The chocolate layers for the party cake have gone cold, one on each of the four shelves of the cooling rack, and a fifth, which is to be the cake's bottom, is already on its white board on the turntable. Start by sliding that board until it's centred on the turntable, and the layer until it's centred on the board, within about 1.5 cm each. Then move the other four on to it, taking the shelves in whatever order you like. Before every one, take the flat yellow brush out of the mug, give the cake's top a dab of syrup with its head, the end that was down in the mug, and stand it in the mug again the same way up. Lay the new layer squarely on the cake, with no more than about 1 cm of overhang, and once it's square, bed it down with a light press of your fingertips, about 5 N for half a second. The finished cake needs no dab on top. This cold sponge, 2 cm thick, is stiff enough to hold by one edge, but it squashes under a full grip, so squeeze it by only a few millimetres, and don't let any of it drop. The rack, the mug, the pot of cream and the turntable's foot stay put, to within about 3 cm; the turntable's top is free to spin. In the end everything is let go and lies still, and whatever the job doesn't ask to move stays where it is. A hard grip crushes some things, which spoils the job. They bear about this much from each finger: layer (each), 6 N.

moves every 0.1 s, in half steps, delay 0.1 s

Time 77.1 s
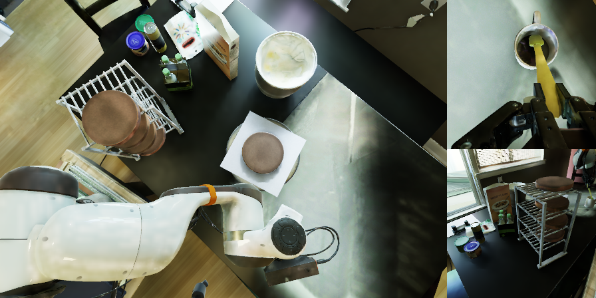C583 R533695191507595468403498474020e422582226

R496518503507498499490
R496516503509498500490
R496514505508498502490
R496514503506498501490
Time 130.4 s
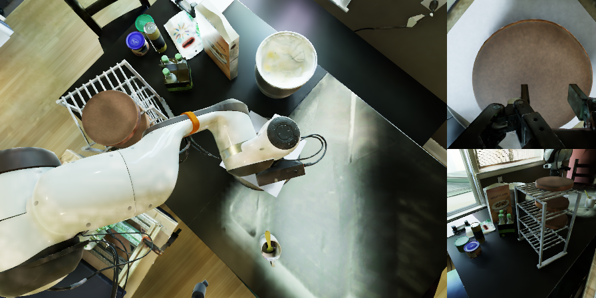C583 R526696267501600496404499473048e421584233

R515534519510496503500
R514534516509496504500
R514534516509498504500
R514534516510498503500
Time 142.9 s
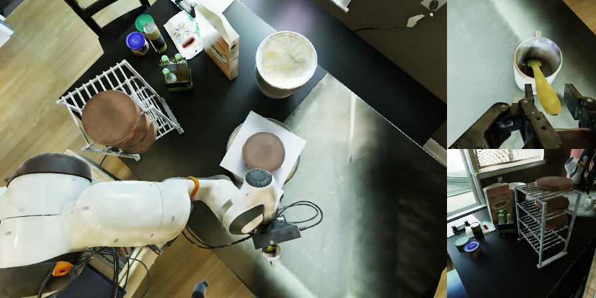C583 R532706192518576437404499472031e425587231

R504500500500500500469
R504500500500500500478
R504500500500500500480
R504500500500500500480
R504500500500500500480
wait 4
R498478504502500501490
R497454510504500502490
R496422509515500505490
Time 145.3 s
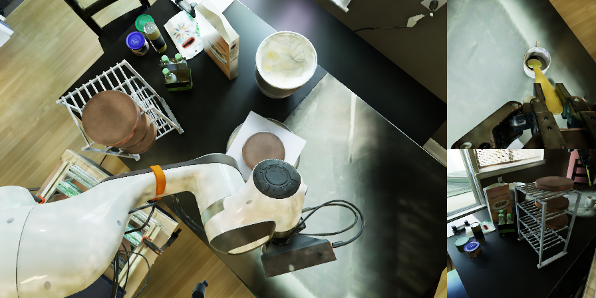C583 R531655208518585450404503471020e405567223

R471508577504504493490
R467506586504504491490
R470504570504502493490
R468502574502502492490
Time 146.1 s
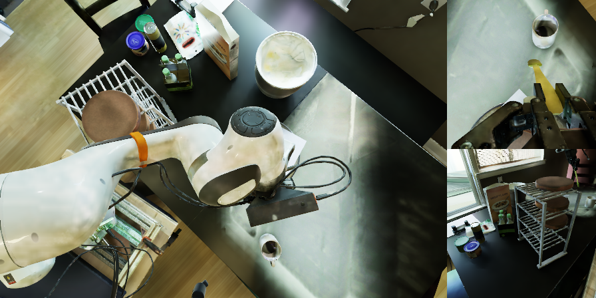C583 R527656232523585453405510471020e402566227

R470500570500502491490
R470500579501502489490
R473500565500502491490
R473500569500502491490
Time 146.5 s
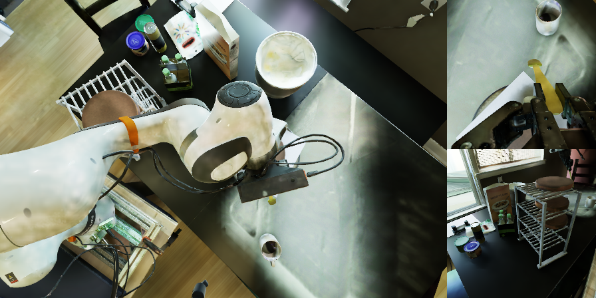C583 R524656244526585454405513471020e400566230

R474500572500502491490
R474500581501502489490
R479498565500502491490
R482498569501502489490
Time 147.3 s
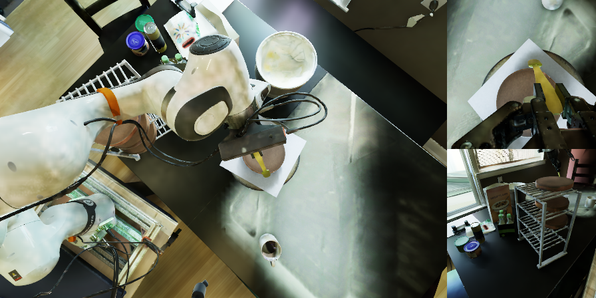C583 R517654267531585457406520472020e398566235

R494510577499502488490
R494514586499504488490
R498514568498504490490
R500530560498504490490
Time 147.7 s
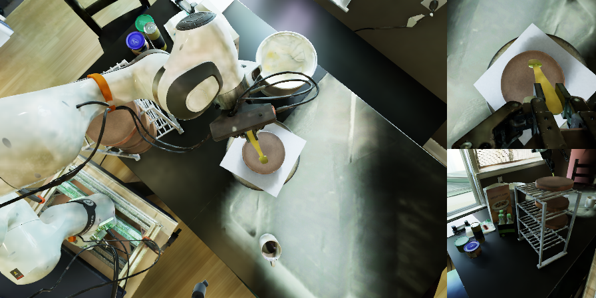C583 R514655278534584458407524472020e397567238

R504544551497502492490
R505552545497502492490
R508546537497502492490
R511544528499502493490
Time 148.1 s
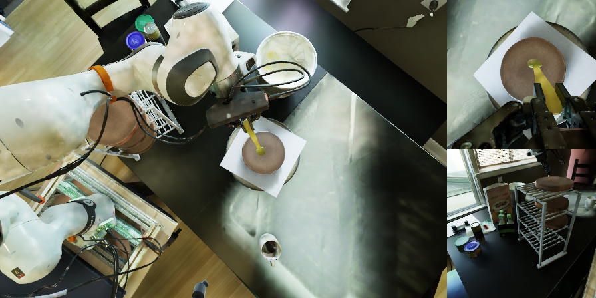C583 R512660283534584457407525473020e399569241

R513542520499500493490
R515540514501500494490
R514538512502500492490
R514536512502500492490
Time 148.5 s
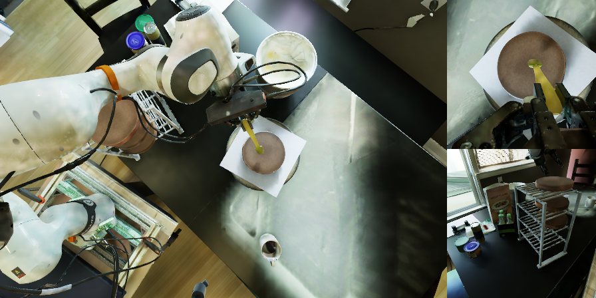C583 R513664285534583457407525474020e400571243

R513534509501498494490
R512532508501498494490
R511532505501498494490
R511530505501498494490
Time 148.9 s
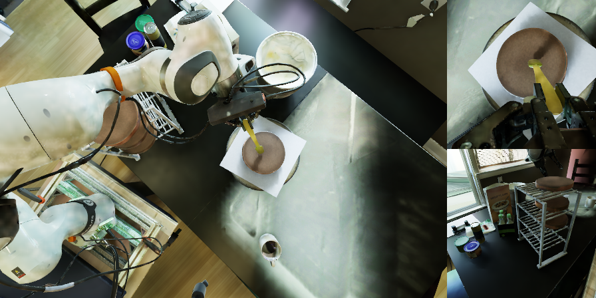C583 R513667285535583457407525473020e401571244

R509526504501500494490
R510520503501500494490
R510518503501500494490
R510516503501498494490
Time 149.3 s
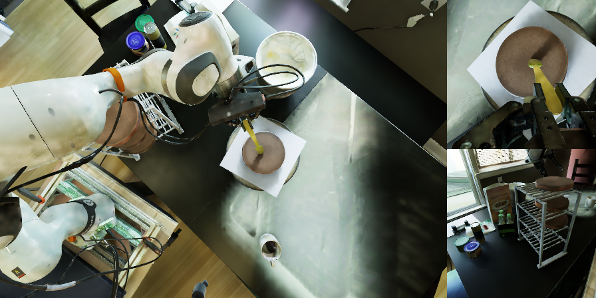C583 R513668285535583457407525474020e402572244

R510516503501498494490
R508516502
R504514502
R502510501
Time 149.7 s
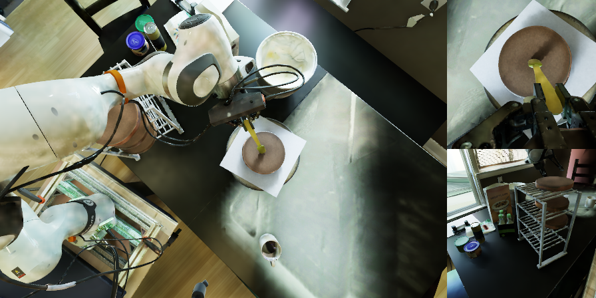C583 R514669286537583457408527473020e402572244

R500508500
R500506500
R501504498
R501504498
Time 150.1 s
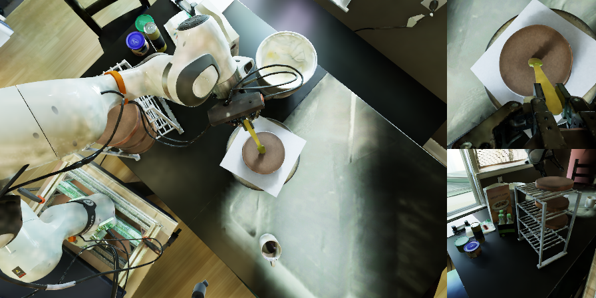C583 R514670286537582457408528473020e401572244

hold
R503458490
R505414480
R509406453498500504490
R508406428496500509490
R505418409496500513490
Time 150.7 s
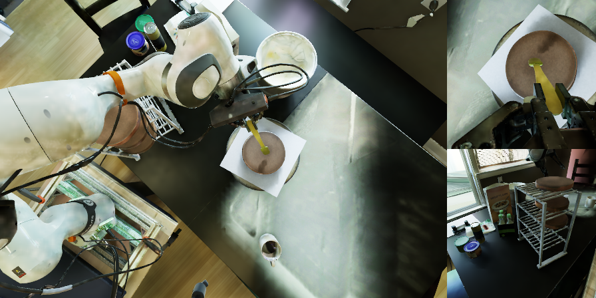C583 R517662282539582457408529473020e401571242

R500444400497500516490
R495464397498500517490
R489478399497498519490
R483484429499498515490
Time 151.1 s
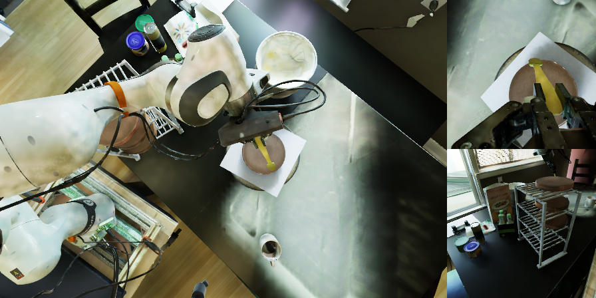C583 R522657266535582454407525474020e400568238

R484484432499496515490
R487484431502496514490
R492484420502496514490
R491482437503496512490
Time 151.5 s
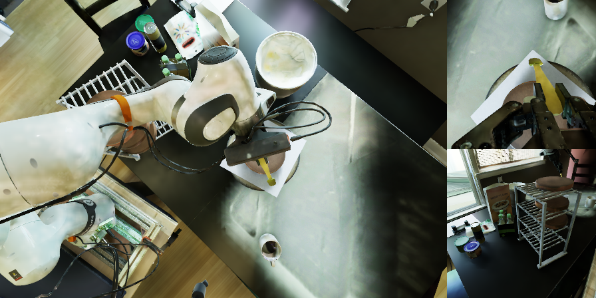C583 R523658255531582452406521473020e400567234

R490482433503496512490
R491482431503496512490
R492482420504496515490
R491482437505496513490
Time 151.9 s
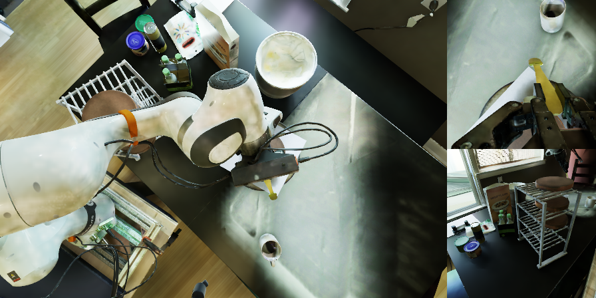C583 R525658243529582451405517473020e401567232

R492482434505496513490
R493482432503496512490
R495484424502496514490
R492484443504496511490
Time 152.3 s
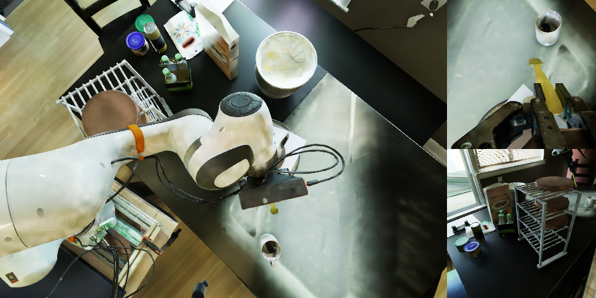C583 R527658231525583450404513473020e402566229

R496484440505496512490
R496484436505496513490
R499484424505496513490
R499484442504496511490
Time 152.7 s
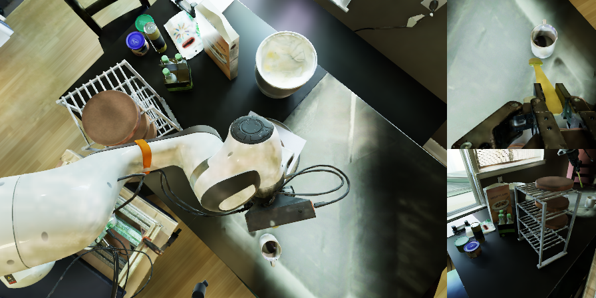C583 R528658220522583449404509473020e403566226

R503486439504496511490
R504488437503496512490
R507490427505496513490
R507490445504496511490
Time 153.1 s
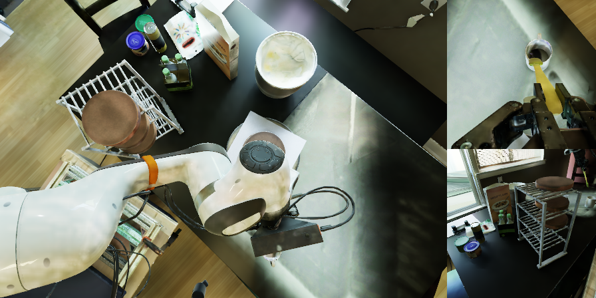C583 R529658208519583448404506473020e404566224

R511504445504496511490
R516516445503496512490
R516524450503496512490
R517544457502498510490
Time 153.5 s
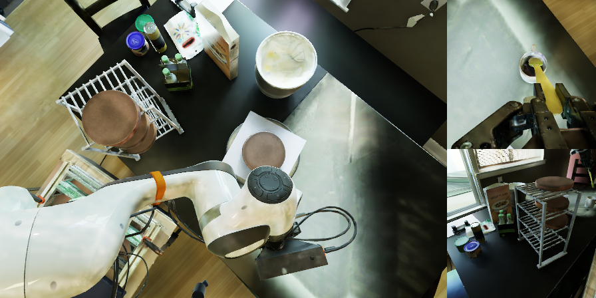C583 R530661198516584448404502473020e406567222

R518560469503498508490
R513550486504498506490
R510558498504496506490
R507564504505498504490
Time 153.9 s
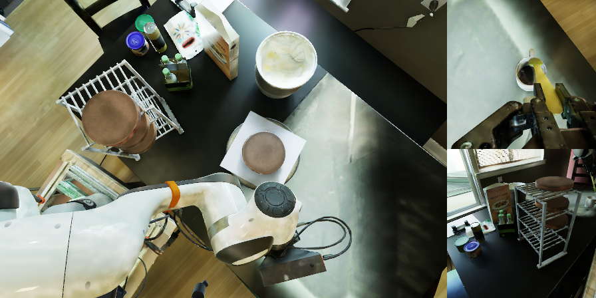C583 R532670193515584447404500473020e411571222

R505572507505498503490
R502582505
R502586501
R501582498
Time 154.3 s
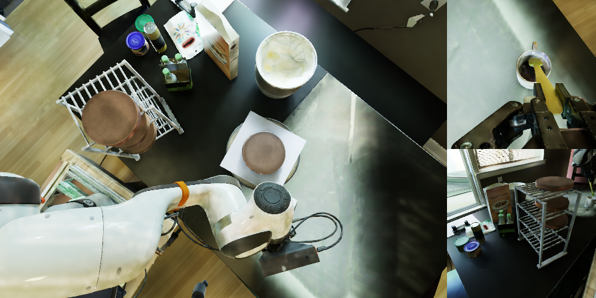C583 R532683193515584448404500471020e416575223

R504554497
R505542494
R506532492
R509526491
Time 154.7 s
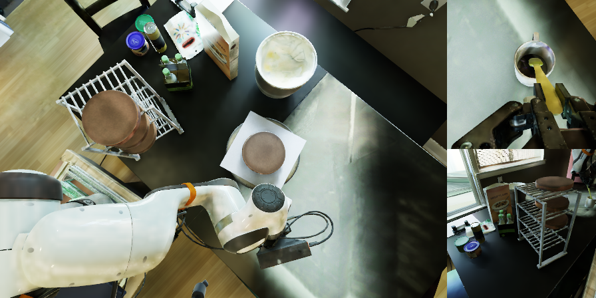C583 R532694192515585449404499471020e420579224

R508518493
R508514493
R510510494
R512508495
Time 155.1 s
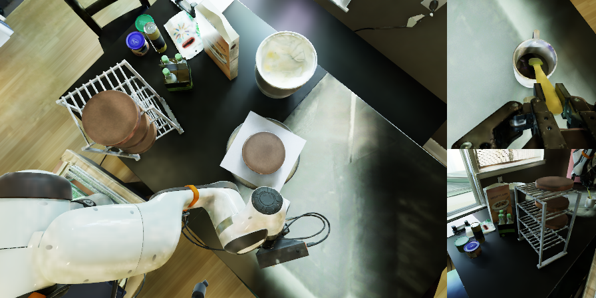C583 R532698190515585449404499471020e422581224

R512508495
R513508495
R513508495
R513506495
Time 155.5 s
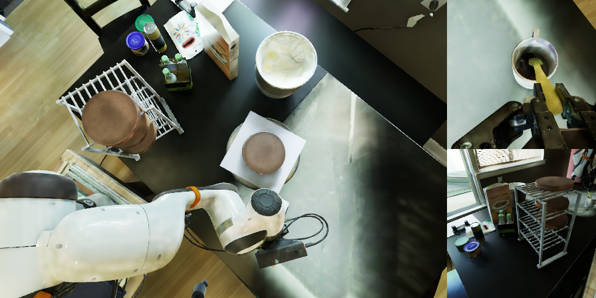C583 R532701189515585449404499471020e423582224

R514500498
R513494500
R513490500
R513488502
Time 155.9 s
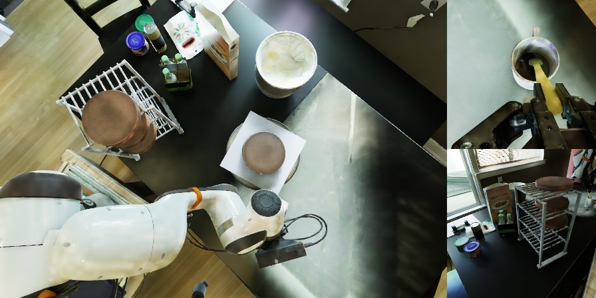C583 R532703189515585449404499471020e424583224

R513488502
R513488502
R510490503
R504494502
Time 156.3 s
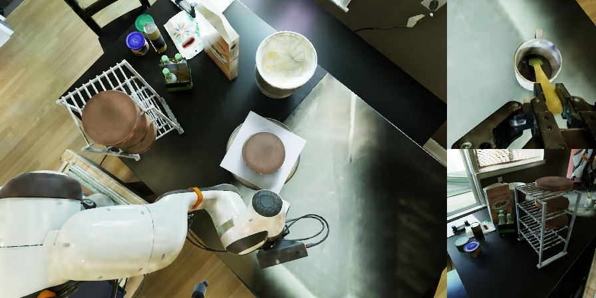C583 R534701188516585449404501471020e424583223

hold
R496502505
R496502505
R496502503
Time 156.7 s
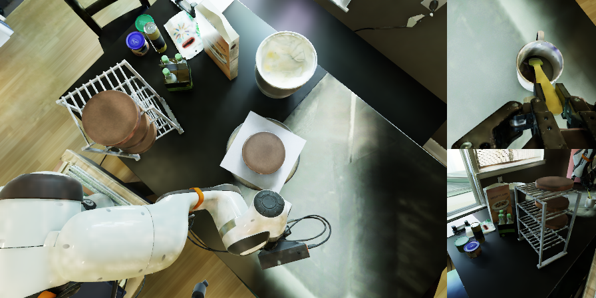C583 R534701189515585449404500472020e424583223

hold
hold
hold
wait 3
R500500500499500502530
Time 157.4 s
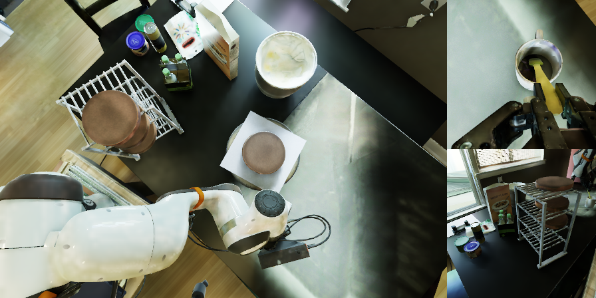C583 R534701189514585449404500472020e424583223

R500500500499500502530
R500500500499498502530
R500500500500498500521
R500500500500498500512
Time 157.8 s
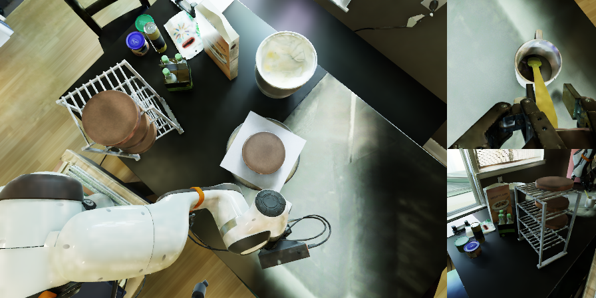C583 R534701189514585449404499472047e424583223

hold
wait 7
R492460525
R485420548
R465390572502506501500
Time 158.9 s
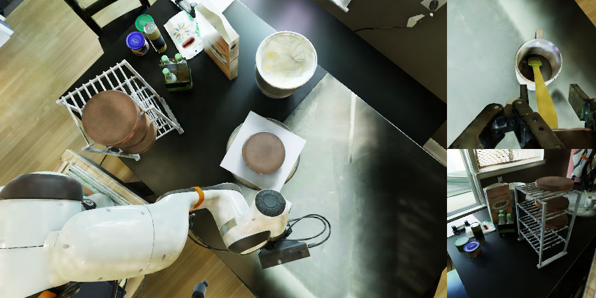C583 R534699190515585449404500471050e422581224

R441370585504512502500
R399392584507526504500
R362424577512540503500
R334458566513550504500
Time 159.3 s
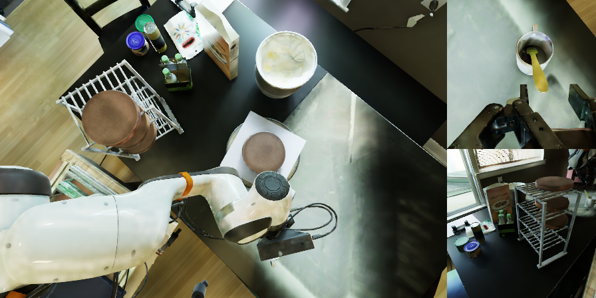C583 R527684203510586450402499479050e414574225

R323478558514554503500
R320486554514556503500
R320486554514556503500
R321482557514558503500
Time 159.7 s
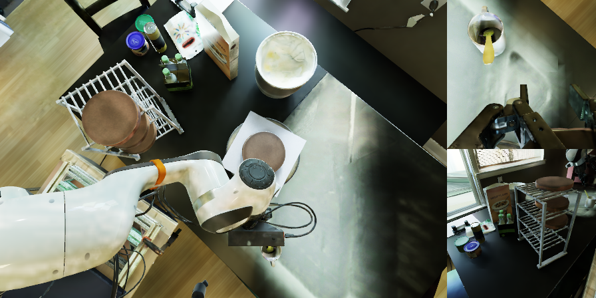C583 R505682212496590456400497504050e404566224

R323480558515558501500
R325478557515558501500
R329480554514556503500
R336482553518556504500
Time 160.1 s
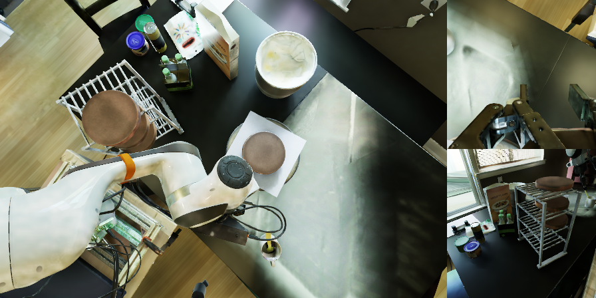C583 R484681221483592466405494530050e393561220

R343484552520554505500
R353486550522554506500
R360486550522554506500
R370488548523552507500
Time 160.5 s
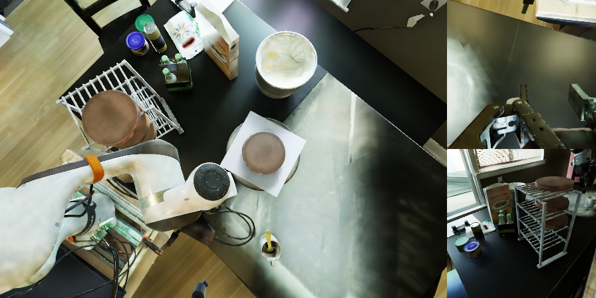C583 R465681229473595482416486552050e382557215

R376490548525550508500
R386494547527548509500
R395496542529548510500
R406500538531548509500
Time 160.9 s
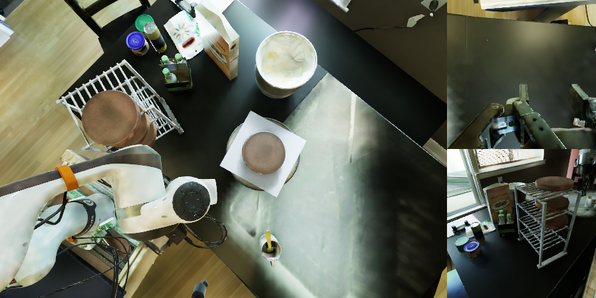C583 R450681237466594502430473567050e374555210

R415502537534546508500
R425504535536546509500
R431506535536544509500
R440508535539540508500
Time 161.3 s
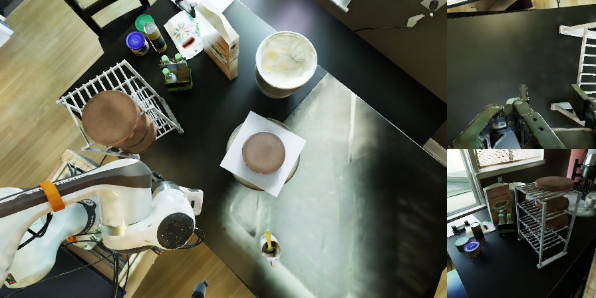C583 R440682243464589527448457574050e368554205

R448508534539538506500
R452510534541536507500
R455510533541536507500
R456510534543534508500
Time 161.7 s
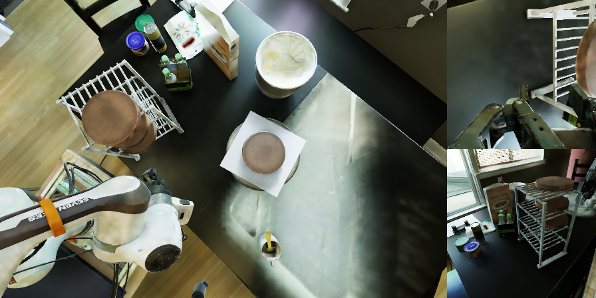C583 R434684249467580551464440571050e365555201

R458510535543532508500
R459512538544530510500
R460512541546528511500
R460516541546522516500
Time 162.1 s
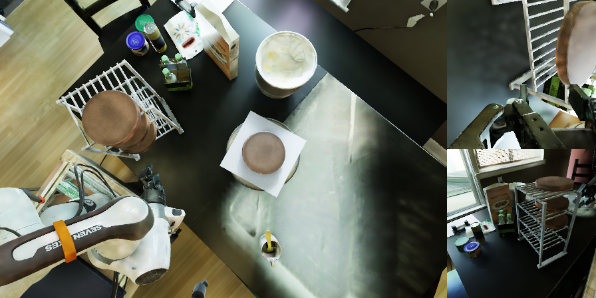C583 R430685254475564572478423560050e366555200

R461518539547518518500
R465522536548508521500
R470526534548502521500
R480530528543490521500
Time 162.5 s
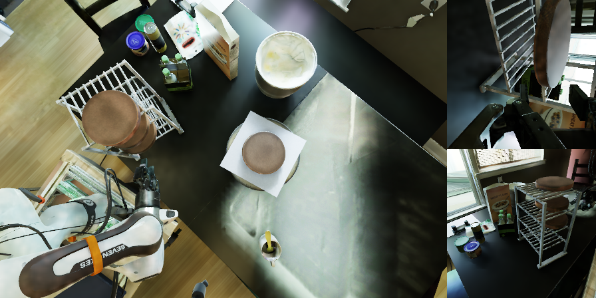C583 R424685260478541589488409539050e378556205

R491536522540478519500
R499536515533470518500
R501536512529468519500
R500534509523470516500
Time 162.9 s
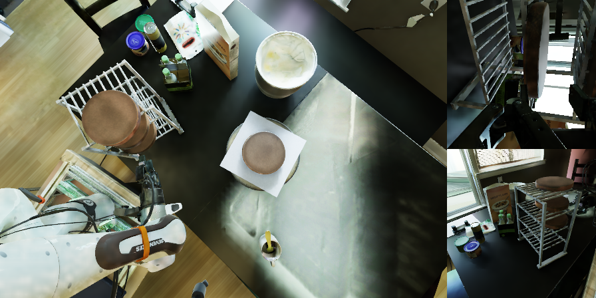C583 R423687264467521592491402520050e399563219

R501526507522472515500
R500516504518478513500
R499508502516480512500
R496502498514482512500
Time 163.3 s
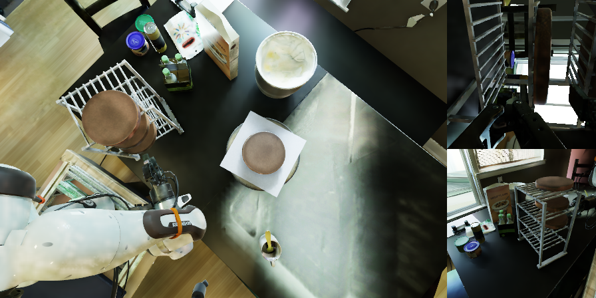C583 R424691266457512589494401510050e413573227

R493498496513484511500
R490496493509486509500
R488496492505488507500
R488494492504490506500
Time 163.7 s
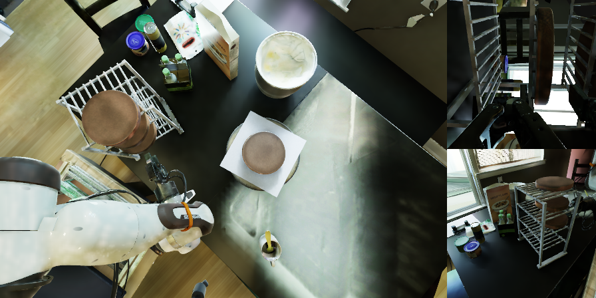C583 R425692266453507588495400505050e417578229

R488490492502492505500
R487488491502492505500
R490490493502494505500
R494494495
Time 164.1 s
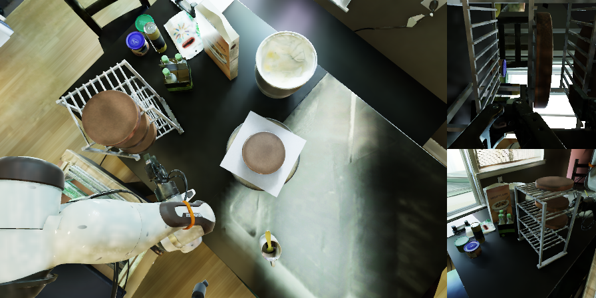C583 R423691266450506587496400504050e418578229

hold
hold
hold
hold
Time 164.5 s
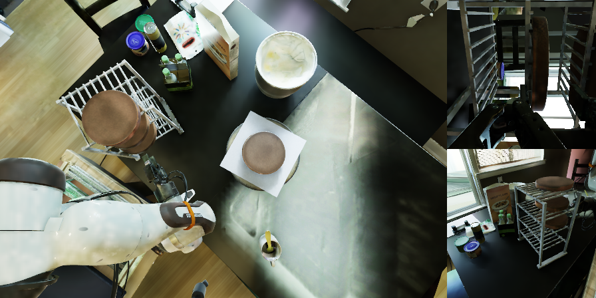C583 R423691265450505586497400503050e418579229

hold
hold
R489502519501500503500
R473504536505498504500
R463506553505498504500
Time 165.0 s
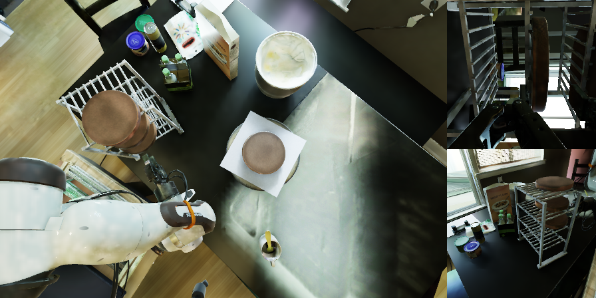C583 R422691266448504586498400503050e418579229

R458508564505498503500
R460510563
R466510557
R477512538497504496467
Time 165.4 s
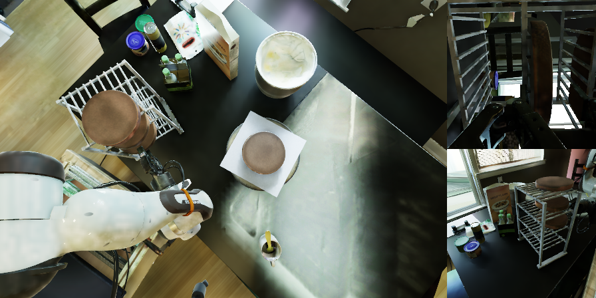C583 R417691275446499584502400500050e418580232

R487512522496506494467
R495512511496506494470
R498510508496508494480
R499508506496508494489
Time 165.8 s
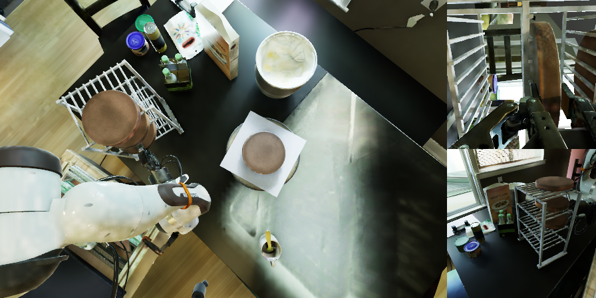C583 R415691276445499584502400500018e418580233

R498508508496508494500
R496504507498506495500
R496500505
R496498503
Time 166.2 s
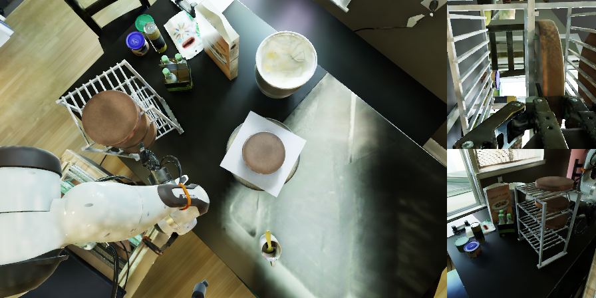C583 R415693277448500585501400501017e418579233

hold
hold
hold
hold
